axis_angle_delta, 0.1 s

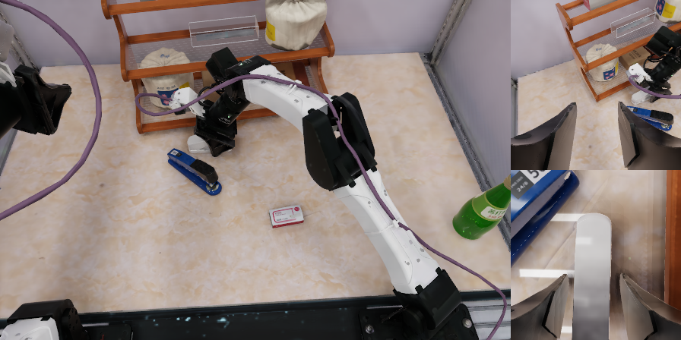R 444 63 19, -2 60 -80, 100 1 -3, 54. L 294 265 364, 95 -31 -10, -32 -94 -13, 44. Camera -128 -8 745, 56 -3 -83, -6 -100 0

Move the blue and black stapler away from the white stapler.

right position: -0.2 -1.8 4.2; rotation: -0.63 0.49 -0.60 0.4; gripper: 5.4
left position: 1.5 -0.6 -4.0; rotation: 0.29 0.33 -0.90 13.4; gripper: 4.4
